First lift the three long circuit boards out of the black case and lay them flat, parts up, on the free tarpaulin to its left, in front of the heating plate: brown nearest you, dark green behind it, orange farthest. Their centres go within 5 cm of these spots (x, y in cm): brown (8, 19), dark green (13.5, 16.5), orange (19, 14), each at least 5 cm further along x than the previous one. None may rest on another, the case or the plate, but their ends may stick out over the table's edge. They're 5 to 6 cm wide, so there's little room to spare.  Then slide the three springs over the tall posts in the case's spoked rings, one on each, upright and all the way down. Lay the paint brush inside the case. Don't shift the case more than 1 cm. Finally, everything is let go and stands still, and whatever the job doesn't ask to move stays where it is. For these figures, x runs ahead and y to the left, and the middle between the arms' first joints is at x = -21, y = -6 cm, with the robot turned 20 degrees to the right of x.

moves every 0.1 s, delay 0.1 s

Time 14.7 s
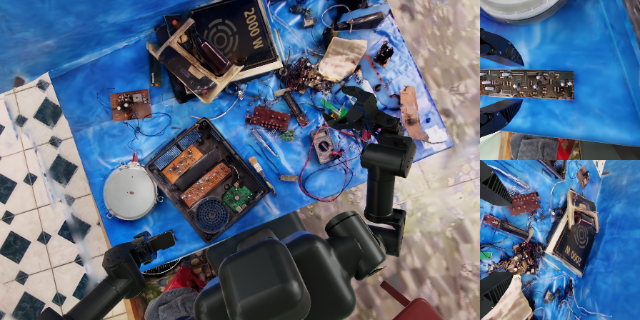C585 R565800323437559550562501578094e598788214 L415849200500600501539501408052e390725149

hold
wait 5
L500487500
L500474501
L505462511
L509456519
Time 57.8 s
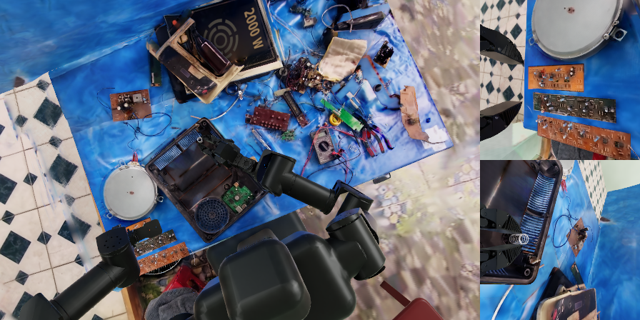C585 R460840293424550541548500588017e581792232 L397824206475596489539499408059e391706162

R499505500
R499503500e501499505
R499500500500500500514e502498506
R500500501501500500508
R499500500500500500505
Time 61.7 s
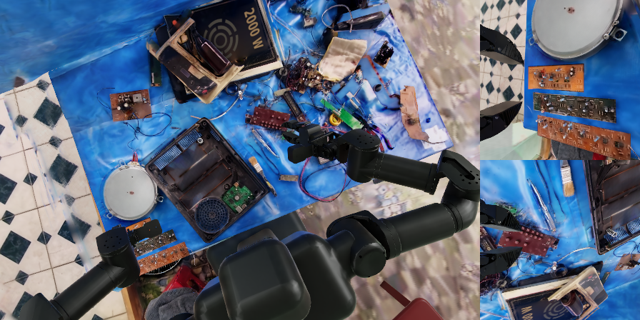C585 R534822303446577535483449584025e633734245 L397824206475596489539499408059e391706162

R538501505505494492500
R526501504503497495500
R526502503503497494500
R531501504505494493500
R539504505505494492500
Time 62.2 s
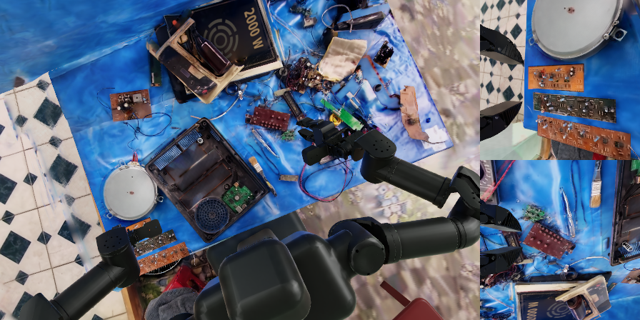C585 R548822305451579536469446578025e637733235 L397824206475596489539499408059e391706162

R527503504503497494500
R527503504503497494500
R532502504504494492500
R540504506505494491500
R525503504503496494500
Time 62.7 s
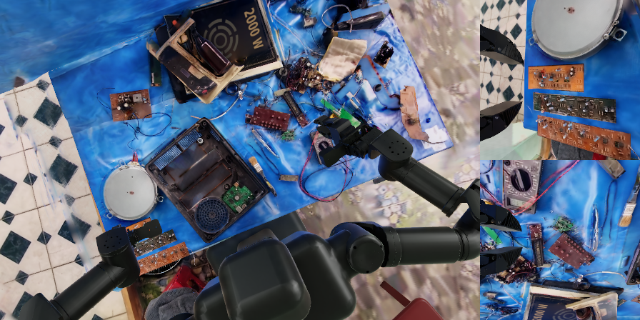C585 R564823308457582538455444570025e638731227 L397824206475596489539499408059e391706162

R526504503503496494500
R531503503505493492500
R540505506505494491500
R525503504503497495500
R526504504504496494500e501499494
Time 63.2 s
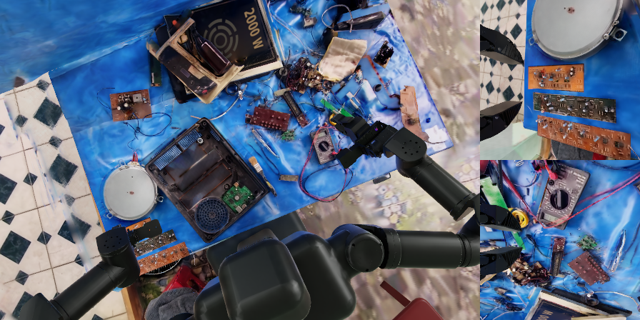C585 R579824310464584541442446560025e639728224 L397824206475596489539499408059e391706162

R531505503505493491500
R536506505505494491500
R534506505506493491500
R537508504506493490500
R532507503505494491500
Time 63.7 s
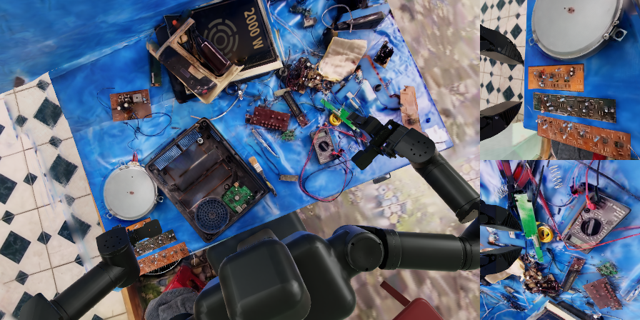C585 R594826313471584546428449547025e639726222 L397824206475596489539499408059e391706162

R532508504505493491500
R534510504507491489500
R526509502505494491500
R521510500503496494500
R521511502503495494500
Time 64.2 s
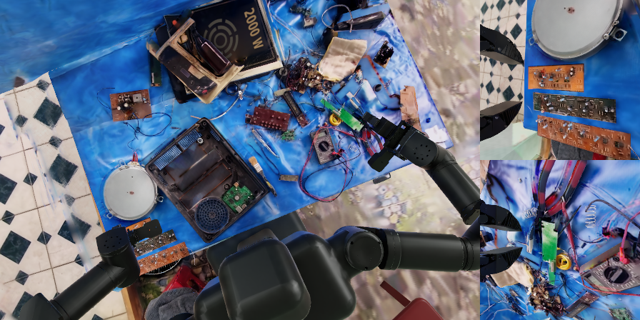C585 R608830316478583552415457532025e639725222 L397824206475596489539499408059e391706162

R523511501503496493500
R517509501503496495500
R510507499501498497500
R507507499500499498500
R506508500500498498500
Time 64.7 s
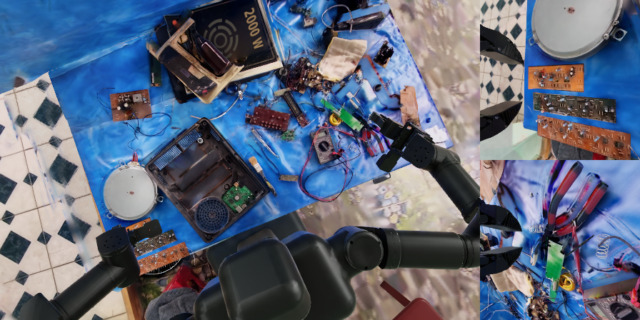C585 R616833317481582555411463525025e639725224 L397824206475596489539499408059e391706162

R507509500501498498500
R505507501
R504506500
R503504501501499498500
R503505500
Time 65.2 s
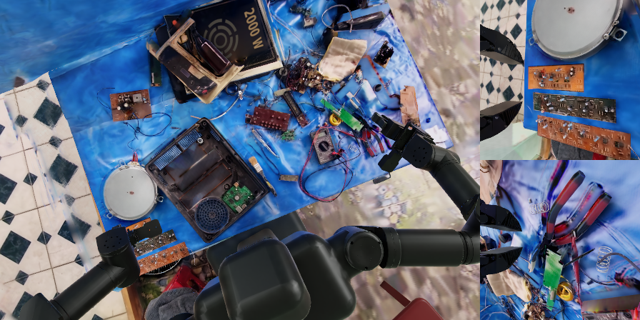C585 R619837318482581555409464523025e639726226 L397824206475596489539499408059e391706162

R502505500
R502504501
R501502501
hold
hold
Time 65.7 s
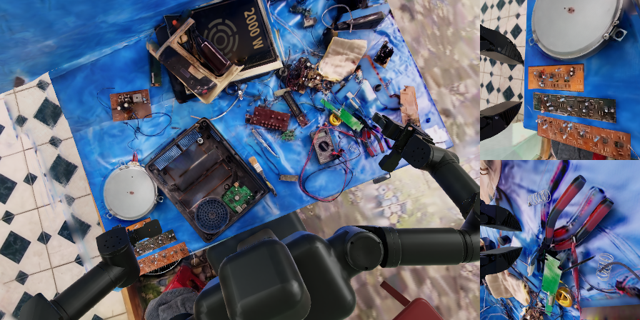C585 R620838318483581555409465522025e639726225 L397824206475596489539499408059e391706162

hold
R508495492
R516490484
R521493478
R518497480
R516499482
R513499485
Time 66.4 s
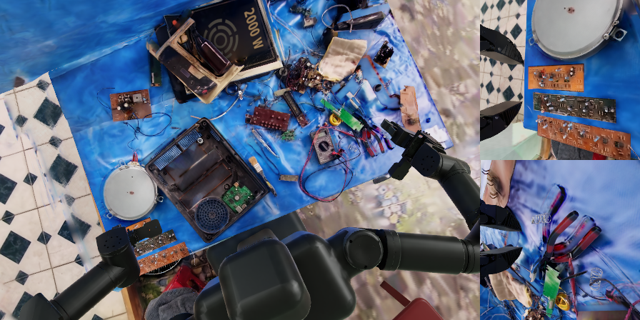C585 R628835310482581556409465522025e640723219 L397824206475596489539499408059e391706162

R512500488500501499500
R508500492
R505503494
R503505494
R504505494
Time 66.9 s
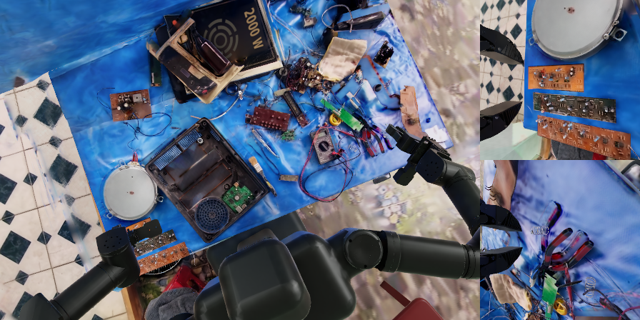C585 R631836306483581556409466522025e640722216 L397824206475596489539499408059e391706162

R504504496
R503504496
R503504496
R503503496
R503503497
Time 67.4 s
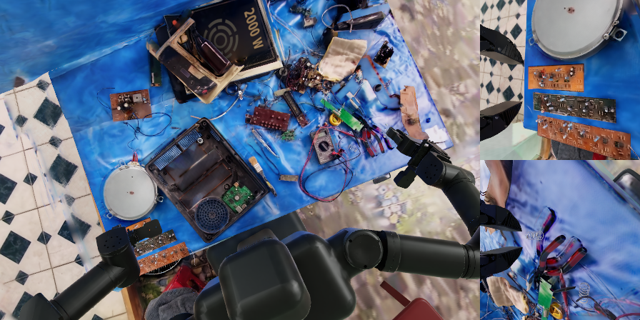C585 R632838304483581556409466522025e640723216 L397824206475596489539499408059e391706162

R502502498
hold
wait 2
R501502500
R500504500
R499505500
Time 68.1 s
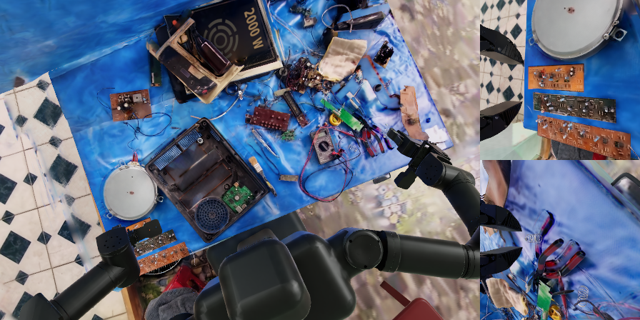C585 R633839304483581556409466523025e640724216 L397824206475596489539499408059e391706162

R499503500
R499504500
R499505500500501500500
R499505500
R499504500
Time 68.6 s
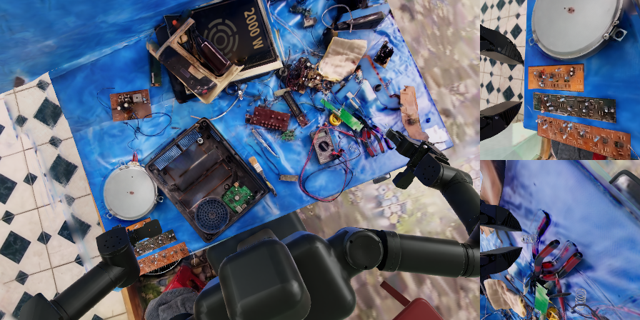C585 R633841304484581556409466523025e640725217 L397824206475596489539499408059e391706162

R499504501
R499505501
R499505500
R499503500
R498504500
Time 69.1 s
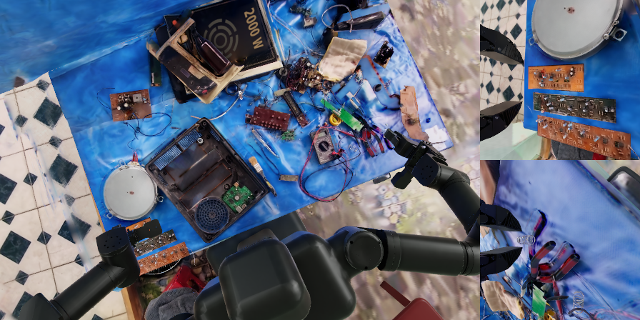C585 R632843304484581556409466523025e640726218 L397824206475596489539499408059e391706162

R498505501
R498505500
R499503500
R499504500
R499505501
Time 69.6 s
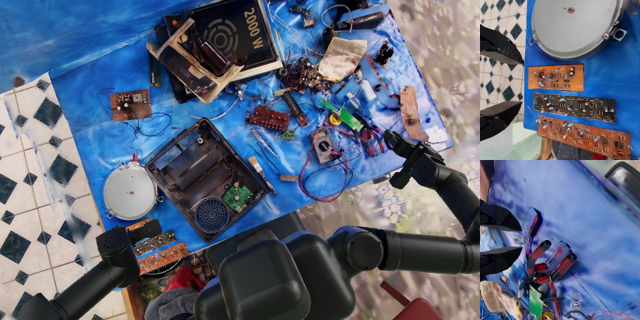C585 R632845304484581556409466523025e639727219 L397824206475596489539499408059e391706162

R499504501
R499502500
R499502500
R499501500499500500486
R500500500499500500486
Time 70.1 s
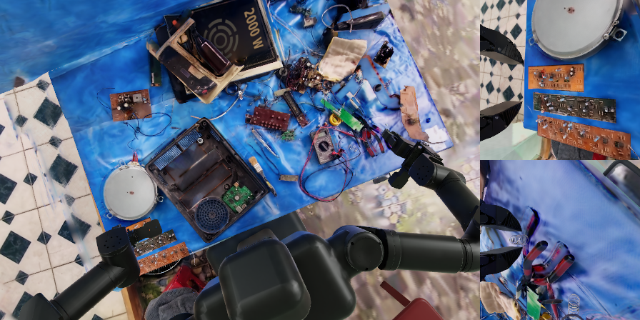C585 R631846304484581556409466523021e639728219 L397824206475596489539499408059e391706162

R501500500500500500490
R501501499500500500495
R500501499500500500495
R500500499500500500495
R500500500500500500505
hold
R502488498
R504476497499500500500
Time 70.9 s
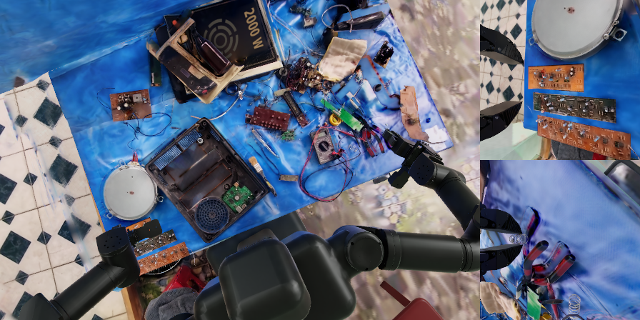C585 R631845304484581556409466523017e639727219 L397824206475596489539499408059e391706162

R485469492495502503500
R464467489492503505500
R457474489491502507500
R463481491490502507500
R469486491490503506500
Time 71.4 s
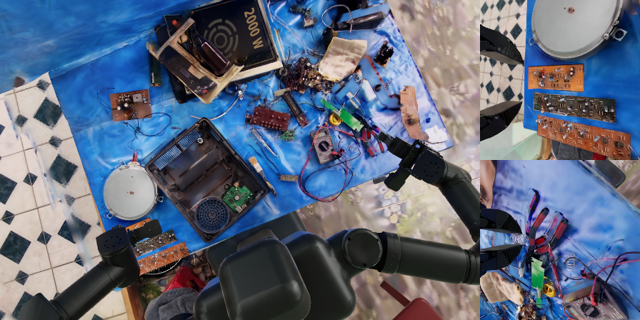C585 R620833299480586546413463532017e640719214 L397824206475596489539499408059e391706162

R468488492491502506500
R465490490491502506500
R464490490491502506500
R475493493494501504500
R476495493495501504500
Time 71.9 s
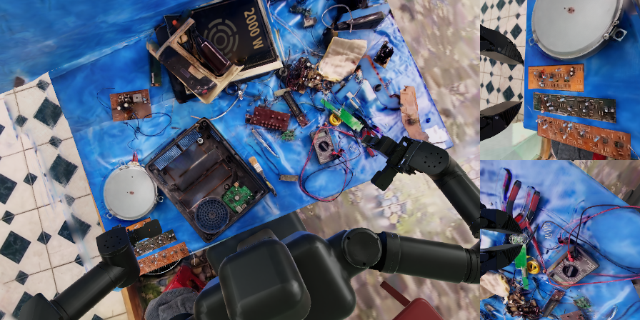C585 R603827294473591532419460544017e640717215 L397824206475596489539499408059e391706162

R469494490493502505500
R463493489492502505500
R475494494495501503500
R474495494495501504500
R469495492493502505500
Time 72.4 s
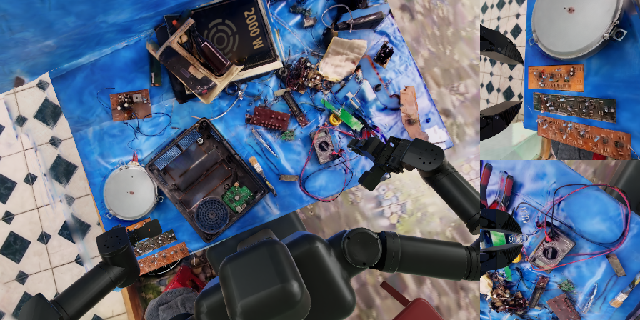C585 R590825288467592522424461553017e640717217 L397824206475596489539499408059e391706162

R462494490492502506500
R474496492495501504500
R474497492495501503500e500508504
R469497490493502504500e500509506
R461495490493502506500
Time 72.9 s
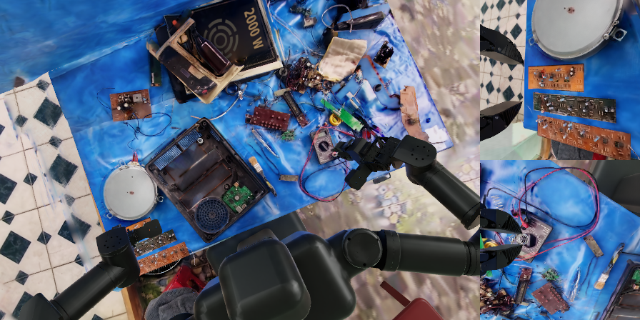C585 R577823284462592513429462559017e640719221 L397824206475596489539499408059e391706162

R473497493495501504500
R473498492495501504500
R469498490493502504500
R463496487492502505500
R474497491495501504500
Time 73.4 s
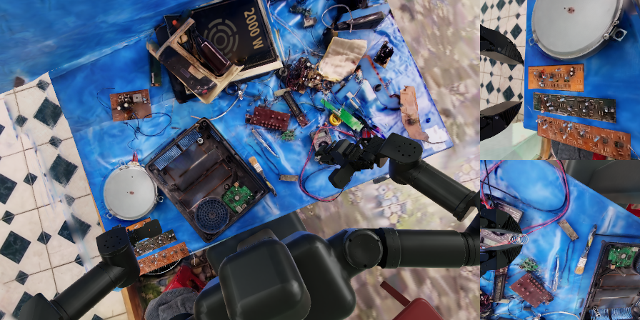C585 R559822279454589503435465568017e639722227 L397824206475596489539499408059e391706162

R474498491495501503500
R468499490493502504500
R462497487493501506500
R475498492495501504500
R474499492495501503500
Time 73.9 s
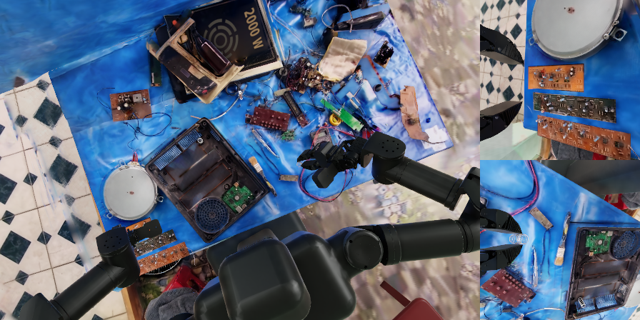C585 R546821274448585494439468573017e637725236 L397824206475596489539499408059e391706162

R468500491493502504500
R463498487492502506500
R476499491495501504500e494506517
R475500491495501503500
R468500490493502504500
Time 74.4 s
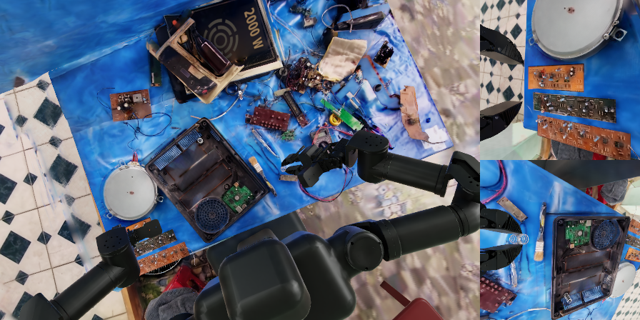C585 R533822270443581488444472578017e634726246 L397824206475596489539499408059e391706162

R464499488492502505500
R477500492494501503500
R478502493494501503500
R470503491492503505500
R466503488491502506500
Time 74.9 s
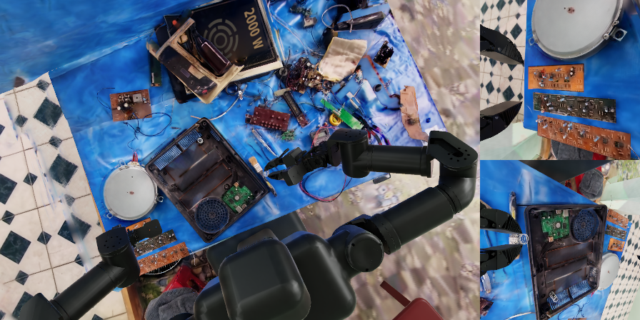C585 R517821265436574480450479584017e625727261 L397824206475596489539499408059e391706162

R478504491494501503500
R478505492493502504500
R470504490491503506500
R468506489490503506500
R470507490490503505500
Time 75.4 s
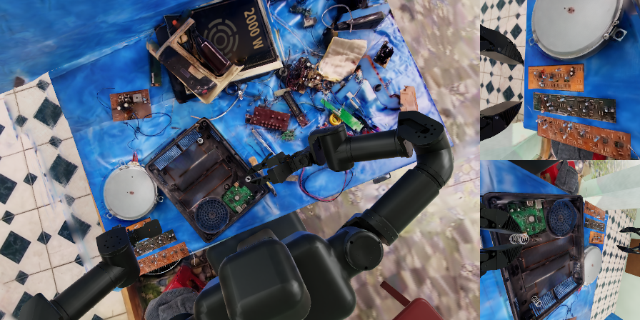C585 R500823259427562472456489589017e610729276 L397824206475596489539499408059e391706162

R474508491491503505500
R477506493493502504500
R482505494495501503500
R488502497497501503500
R491504497497501502500
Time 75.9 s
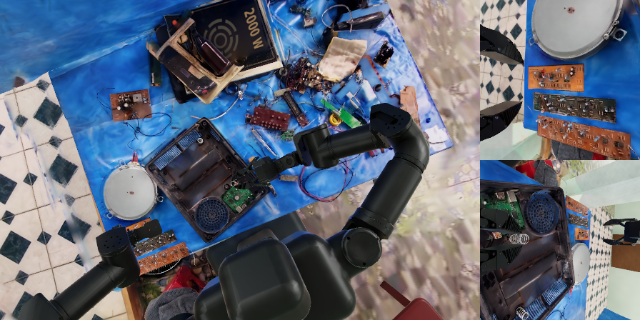C585 R490826255422554468460496591017e599735283 L397824206475596489539499408059e391706162

R491506498
R491505498498501501500
R493503499
R495503499
R494502499499500501500
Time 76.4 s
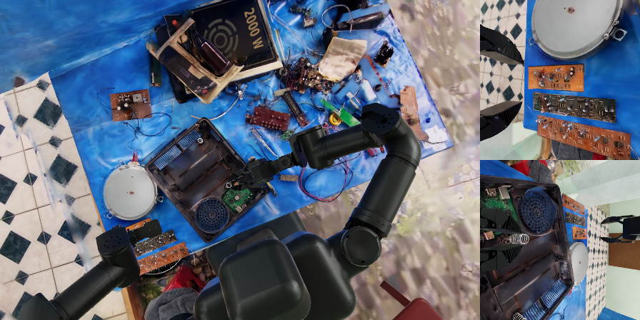C585 R487828254421552467461499592017e596738284 L397824206475596489539499408059e391706162

R495502499
R495503499499501501500
R495502499
R497501499
R498500500
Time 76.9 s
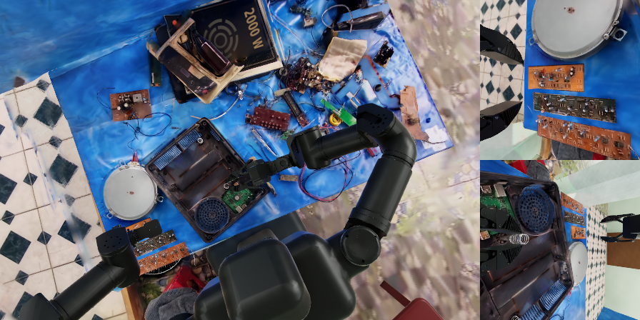C585 R485829253420551467461500592017e593740284 L397824206475596489539499408059e391706162

hold
hold
R499499501
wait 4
R499502499
R500504498
R500505497
R500504498
R500504499
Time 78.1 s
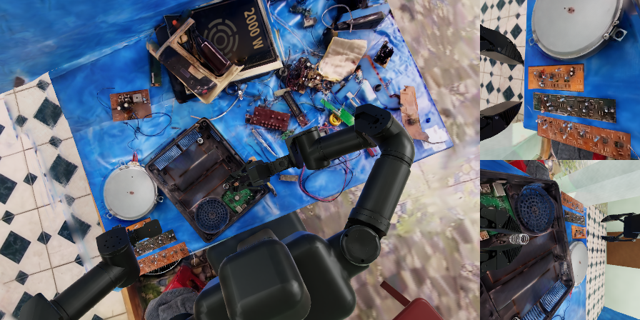C585 R485831253420551467462500592017e592741284 L397824206475596489539499408059e391706162

R500504500
R501503500
R501503500
R500504500
R500504499
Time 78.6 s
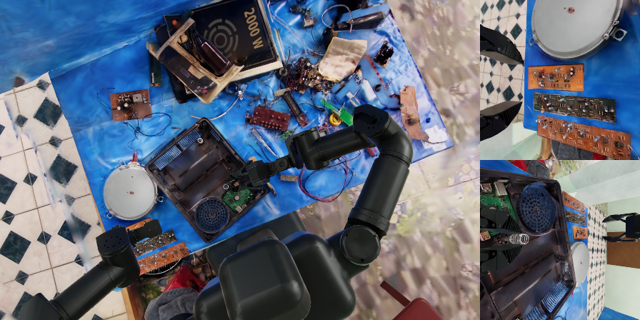C585 R485833253420551467462500592017e592742284 L397824206475596489539499408059e391706162

R500503500
R500503500
R500503500
R500503499
R500503500
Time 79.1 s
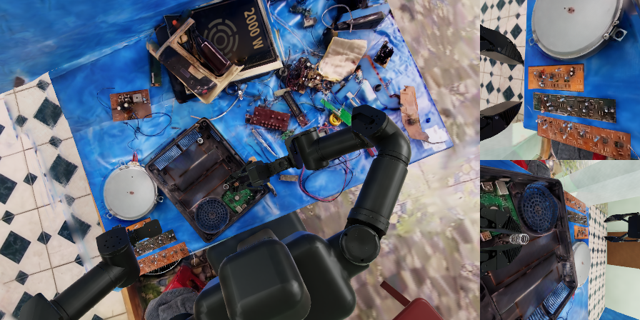C585 R485834253420551467462500592017e591743284 L397824206475596489539499408059e391706162

R500503500
R501503500
R501503499
R500504500
R500504500
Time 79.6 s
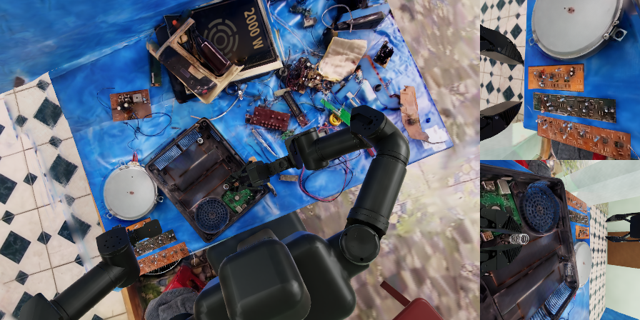C585 R485835253420551467462500592017e590744284 L397824206475596489539499408059e391706162

R500505500
R500505500
R500505500
R500504500
R500504500
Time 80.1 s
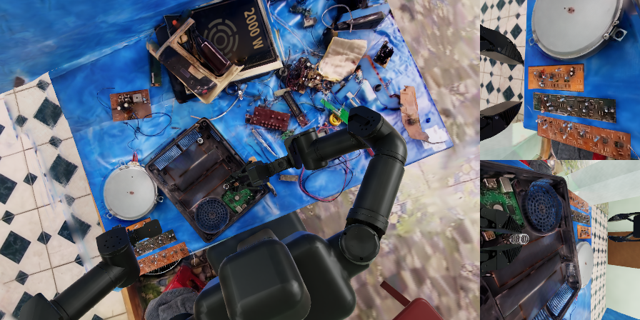C585 R485838253420551467462500592017e589745284 L397824206475596489539499408059e391706162

R500505500
R500505500
R500503500500500500514
R500500500500500500507
R500500500500499500505
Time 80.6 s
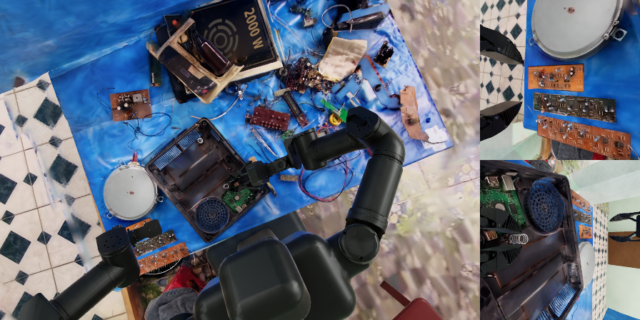C585 R485840253420551467462500592021e588746284 L397824206475596489539499408059e391706162

hold
hold
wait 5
R509491503
R518482507
R527477511500503495500
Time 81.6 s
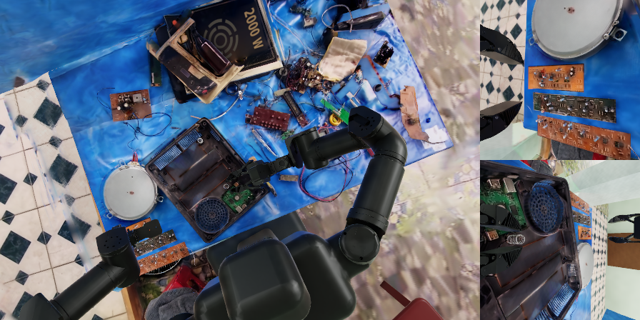C585 R487837254420550466461500592024e591744283 L397824206475596489539499408059e391706162

R532474511501505491500
R531476509501507488500
R529482508500509485500
R529485507500509484500
R530486508501509484500
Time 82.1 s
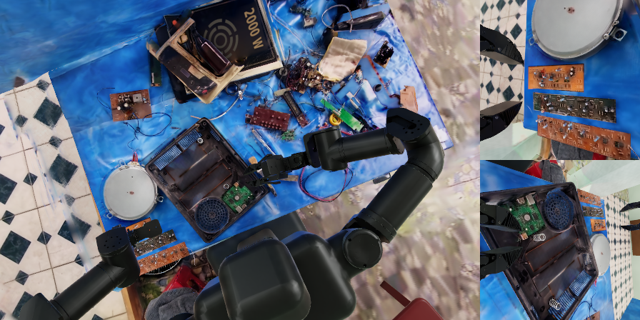C585 R505828261432570478475506597024e610730276 L397824206475596489539499408059e391706162

R517491504500505491500
R517492505500504492500
R529494509501507487500
R521492507501506491500
R521493507501505491500
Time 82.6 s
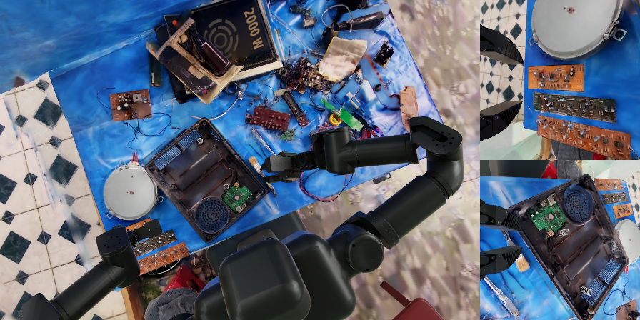C585 R517824264445582485487509599024e619725269 L397824206475596489539499408059e391706162

R530496509501506487500
R525495510501506490500
R525495510501506491500
R531497510501506488500
R527497509501505489500
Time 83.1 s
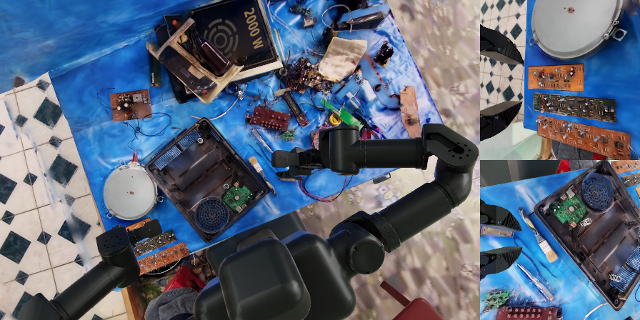C585 R532823269463592491500510599024e623724264 L397824206475596489539499408059e391706162

R527497510501506490500
R532499511501507488500
R528499511501506489500
R528500512501506489500
R533501512501506488500
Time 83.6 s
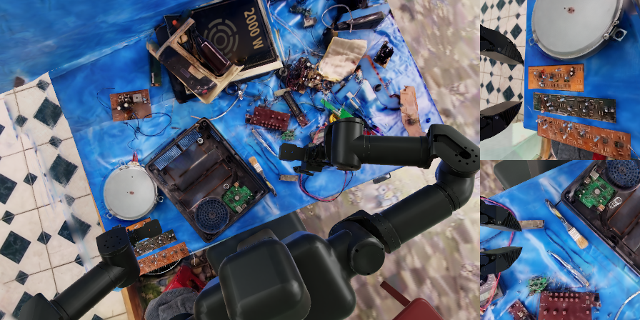C585 R547823273481598495513508599024e624723264 L397824206475596489539499408059e391706162

R529501511501505489500
R529502511501506488500
R533503512501507487500
R529503510501506489500
R529504509501506489500
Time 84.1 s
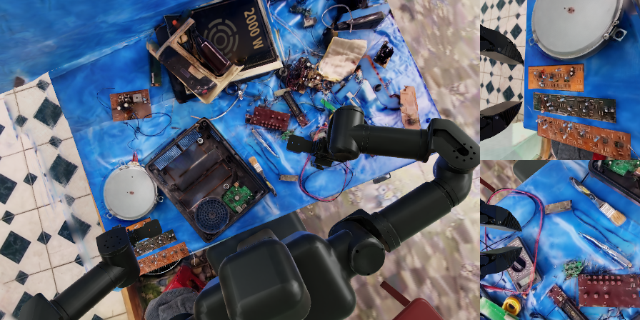C585 R561824278500600497523503597024e622722266 L397824206475596489539499408059e391706162

R533506510500507486500
R528506507500506488500
R528507507500506488500
R534508506500508485500
R526507506500506489500
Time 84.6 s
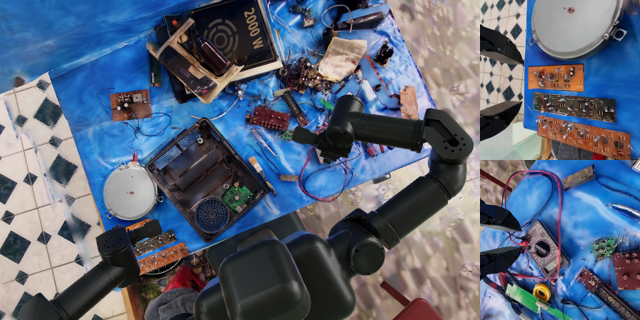C585 R577826284523597498536493593024e616720272 L397824206475596489539499408059e391706162

R526509505499506488500
R530511506500508484500e474492521
R531515507500508484500e472492522
R528513507500506487500
R521511505500505490500
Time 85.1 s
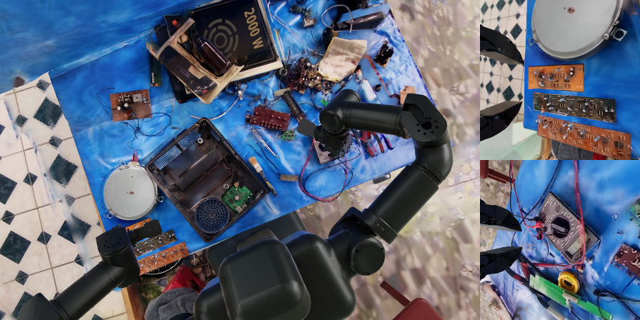C585 R589832288544590495544484588024e606719280 L397824206475596489539499408059e391706162

R514507501500503494500
R511507500500501496500
R509508500500501497500
R509508500
R507507499499501498500e493499504
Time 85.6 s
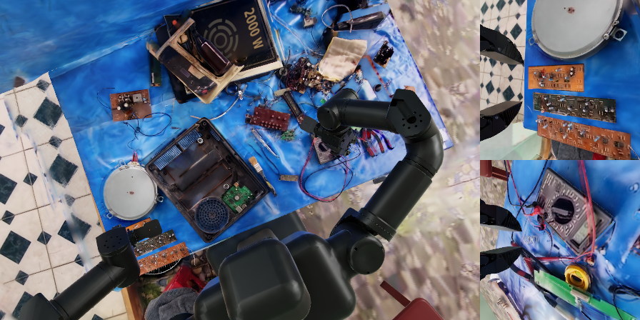C585 R593835289550587494545480587024e602720283 L397824206475596489539499408059e391706162

R506506499e492498505
R506504501500501498500
R506503501
R505504499
R505505499500501498500
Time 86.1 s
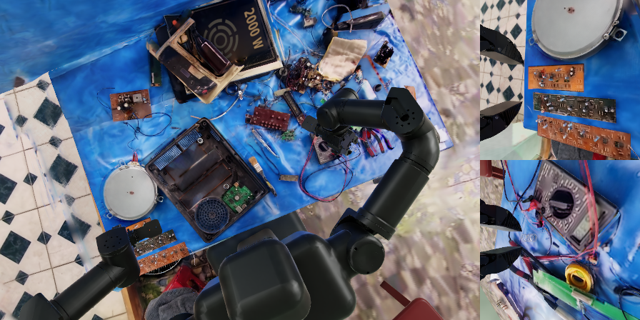C585 R596838290551586493546479586024e599720284 L397824206475596489539499408059e391706162

R504503498
R503501499
R503501498
R502501498
R502500498
R502500499
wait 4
R501502499
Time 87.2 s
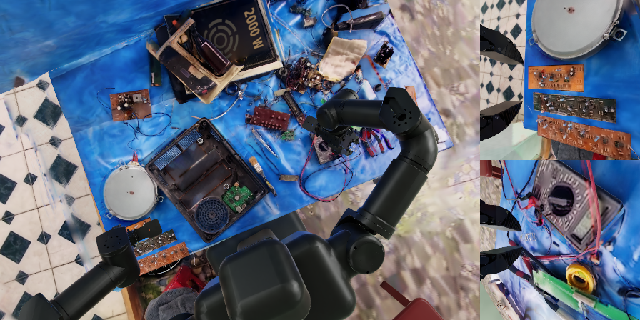C585 R596838290552585493546479586024e599721285 L397824206475596489539499408059e391706162

R501504498
R501505499
R500504500
R500504500500499500500
R500504500
